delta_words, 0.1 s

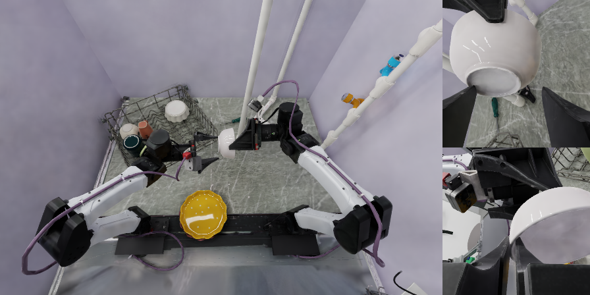R 49 536 333, -99 11 1, 9 75 66, 6. L -11 586 350, 99 5 11, 5 67 -74, 75. Camera 855, 2 86 52, 100 -2 0

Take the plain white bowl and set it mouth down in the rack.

R right 0 close 6 L right 3 up 19 away 1 tipaway 3 tipright 2 open 1
